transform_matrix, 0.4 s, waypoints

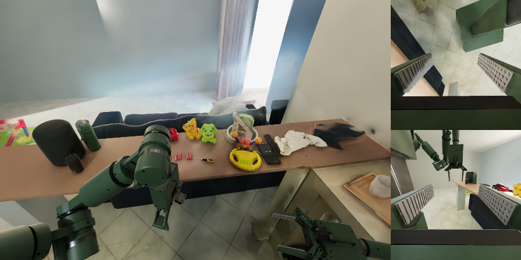R 333 -230 177, 19 98 0, 98 -19 0, 85. L 394 86 143, 0 0 -100, -96 29 0, 85. Base. Head 0 37. Camera 112 2 720, 79 0 -61, 0 -100 0
right matrix: 0.002 0.981 0.193 0.333 0.003 -0.193 0.981 -0.230 1.000 -0.001 -0.003 0.177; gripper: 0.085
left matrix: -0.289 -0.957 0.001 0.394 -0.957 0.289 -0.002 0.086 0.001 -0.002 -1.000 0.143; gripper: 0.085
base: 0.000 0.000 0.000
head: 0.000 0.653

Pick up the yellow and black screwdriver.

right matrix: 0.001 0.981 0.194 0.333 0.003 -0.194 0.981 -0.230 1.000 0.000 -0.003 0.177
left matrix: -0.287 -0.958 0.001 0.394 -0.958 0.287 -0.002 0.086 0.002 -0.001 -1.000 0.143
base: 0.019 -0.007 0.001
